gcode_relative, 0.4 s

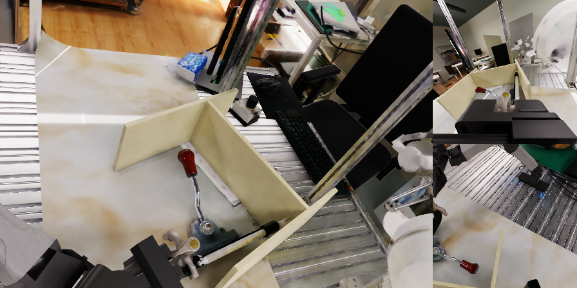R 545 -270 176, 90 44 -8, 41 -88 -25, 5. Camera 325 -509 765, 45 57 -68, 89 -30 34

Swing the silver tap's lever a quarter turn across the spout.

G91 G1 X0.9 Y-1.8 Z-0.8 A-2.4 B-1.6 C3.3 S0.0
